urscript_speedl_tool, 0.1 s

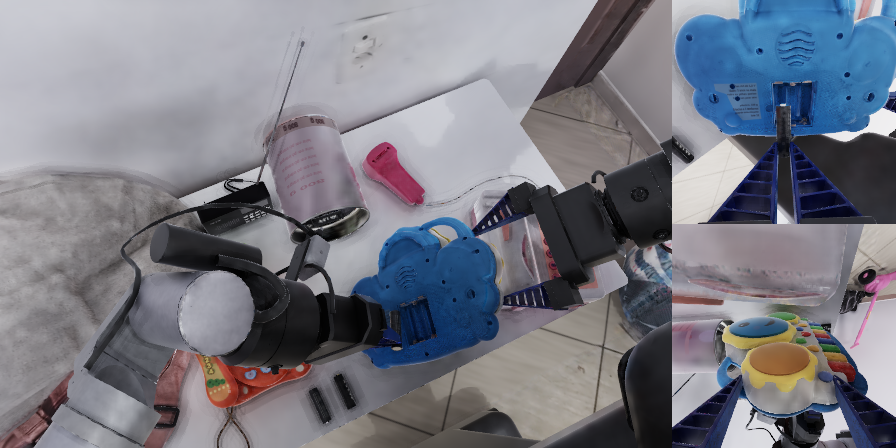R 192 584 173, -69 71 -15, 22 0 -98, 88. L 68 605 86, 71 70 6, 69 -71 16, 13. Camera 746, 0 93 37, 100 0 0

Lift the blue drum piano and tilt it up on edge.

speedl(in_tool([0.000, 0.000, 0.000, 0.00, 0.00, 0.00]), a=5) # right
rq_move(139) # right
speedl(in_tool([0.005, 0.018, 0.026, 0.01, -0.21, -0.04]), a=5) # left
rq_move(255) # left
